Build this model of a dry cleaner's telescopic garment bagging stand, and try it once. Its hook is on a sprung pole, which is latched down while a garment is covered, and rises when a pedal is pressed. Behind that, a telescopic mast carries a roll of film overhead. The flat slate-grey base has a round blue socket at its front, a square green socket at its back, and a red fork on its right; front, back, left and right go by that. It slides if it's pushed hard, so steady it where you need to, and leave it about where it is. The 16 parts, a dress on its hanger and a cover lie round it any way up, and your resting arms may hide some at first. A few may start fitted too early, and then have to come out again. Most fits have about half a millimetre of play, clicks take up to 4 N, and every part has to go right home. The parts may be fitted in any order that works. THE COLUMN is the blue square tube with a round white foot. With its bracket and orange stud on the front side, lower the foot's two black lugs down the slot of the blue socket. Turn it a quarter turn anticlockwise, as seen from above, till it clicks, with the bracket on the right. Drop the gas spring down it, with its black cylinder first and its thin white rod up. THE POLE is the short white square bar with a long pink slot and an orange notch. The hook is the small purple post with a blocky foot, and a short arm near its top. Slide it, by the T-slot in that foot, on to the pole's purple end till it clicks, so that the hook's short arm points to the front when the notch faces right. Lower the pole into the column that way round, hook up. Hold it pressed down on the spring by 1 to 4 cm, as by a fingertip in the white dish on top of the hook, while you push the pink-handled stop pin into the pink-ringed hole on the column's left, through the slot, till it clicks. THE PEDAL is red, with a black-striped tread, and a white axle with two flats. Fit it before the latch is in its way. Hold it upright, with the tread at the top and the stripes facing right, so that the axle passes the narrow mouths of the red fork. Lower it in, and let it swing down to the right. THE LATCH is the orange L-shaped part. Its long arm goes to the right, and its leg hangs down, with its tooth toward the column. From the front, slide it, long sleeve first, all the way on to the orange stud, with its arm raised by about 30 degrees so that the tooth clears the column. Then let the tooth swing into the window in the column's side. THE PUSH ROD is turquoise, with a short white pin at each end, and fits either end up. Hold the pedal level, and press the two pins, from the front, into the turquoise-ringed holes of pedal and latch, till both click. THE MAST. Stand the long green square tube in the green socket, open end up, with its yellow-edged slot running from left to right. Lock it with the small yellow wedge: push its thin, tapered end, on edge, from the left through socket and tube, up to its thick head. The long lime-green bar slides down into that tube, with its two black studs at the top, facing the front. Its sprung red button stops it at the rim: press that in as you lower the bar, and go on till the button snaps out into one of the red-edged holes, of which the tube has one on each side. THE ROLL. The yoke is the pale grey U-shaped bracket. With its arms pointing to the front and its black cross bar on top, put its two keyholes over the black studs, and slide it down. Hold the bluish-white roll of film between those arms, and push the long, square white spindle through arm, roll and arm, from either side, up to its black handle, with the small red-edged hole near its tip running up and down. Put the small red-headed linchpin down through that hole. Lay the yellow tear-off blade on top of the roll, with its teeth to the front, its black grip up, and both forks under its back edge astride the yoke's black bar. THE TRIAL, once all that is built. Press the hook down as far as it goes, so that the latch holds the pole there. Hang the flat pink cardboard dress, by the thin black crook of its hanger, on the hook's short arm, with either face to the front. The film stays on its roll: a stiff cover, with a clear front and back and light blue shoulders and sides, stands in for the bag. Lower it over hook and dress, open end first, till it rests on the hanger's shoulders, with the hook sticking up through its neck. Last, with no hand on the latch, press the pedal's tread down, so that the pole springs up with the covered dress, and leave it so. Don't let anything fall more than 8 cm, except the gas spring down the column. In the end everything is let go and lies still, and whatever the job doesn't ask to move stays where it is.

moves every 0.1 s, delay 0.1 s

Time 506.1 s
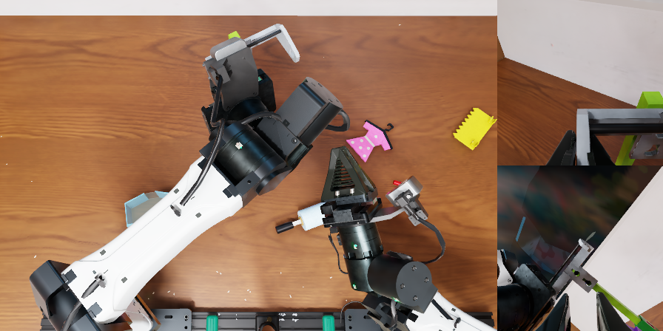C570 R531640307474465590546577544015 L484633336451526583586500551006

L499500503
L498500504
L497501504
L497501504
L498501503
